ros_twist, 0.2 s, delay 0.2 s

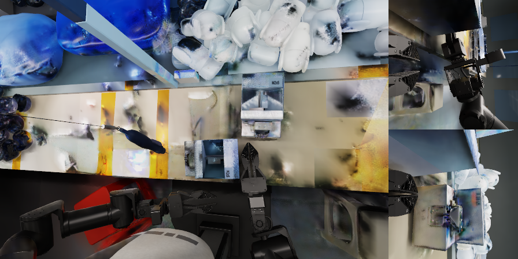R 307 -185 26, 96 13 -24, 12 -99 -5, 0. L 107 -61 28, 13 -97 -22, -99 -12 -6, 18. Camera 309 -210 849, 7 27 -96, 2 -96 -27

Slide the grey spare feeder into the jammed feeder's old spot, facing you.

right_twist: {linear: {x: 0.000, y: -0.025, z: -0.001}, angular: {x: -0.02, y: 0.00, z: -0.03}}
right_gripper: {position: 0.000}
left_twist: {linear: {x: 0.000, y: 0.000, z: 0.000}, angular: {x: 0.00, y: 0.00, z: 0.00}}
left_gripper: {position: 0.018}
